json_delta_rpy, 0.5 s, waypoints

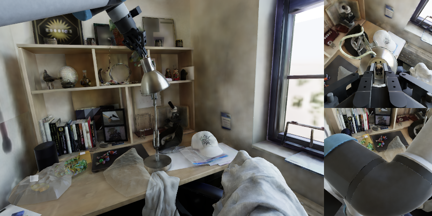R 641 -108 636, 53 -28 -80, -36 -93 9, 14. Camera -58 -381 518, 95 26 -19, 26 -96 -6

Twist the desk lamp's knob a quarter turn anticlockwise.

{"arm": {"position": {"x": -1.4, "y": -2.4, "z": 1.2}, "rotation": {"roll": -4.5, "pitch": 5.2, "yaw": 22.4}, "grip": 0.00}}
